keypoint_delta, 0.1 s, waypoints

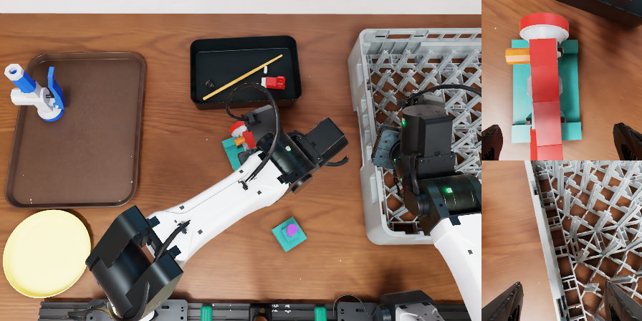R 288 689 293, 16 72 68, 97 -1 -23, 52. L 50 750 283, -13 85 50, 93 -8 37, 72. Camera 898, 0 94 34, 100 0 0

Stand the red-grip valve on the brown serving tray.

R500500499496499503504500499 L495528507490509493482495487
